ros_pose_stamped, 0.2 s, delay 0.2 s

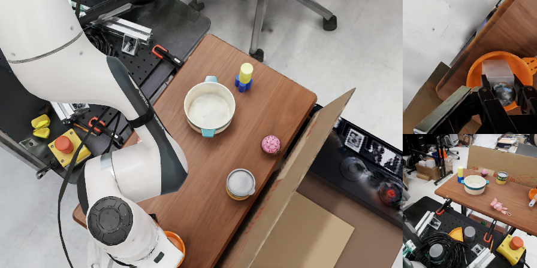R 629 -270 53, 14 1 -99, -69 72 -10, 30. Camera 733 -250 1041, -19 24 -95, 78 62 0
pose: {position: {x: 0.6287, y: -0.2698, z: 0.0529}, orientation: {x: -0.376, y: 0.924, z: -0.025, w: 0.068}}
gripper: {position: 0.0301}

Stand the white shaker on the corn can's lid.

pose: {position: {x: 0.6222, y: -0.2579, z: 0.1124}, orientation: {x: -0.382, y: 0.922, z: -0.021, w: 0.059}}
gripper: {position: 0.0003}
